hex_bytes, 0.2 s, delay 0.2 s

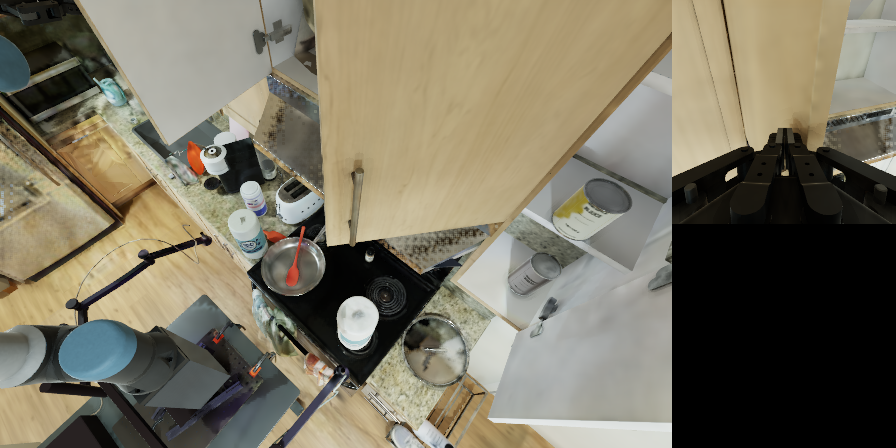R -439 253 593, 82 34 46, 48 1 -88, 1. Camera 1444, 0 85 53, 100 0 0

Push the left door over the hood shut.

81A8798448158007F6FFE
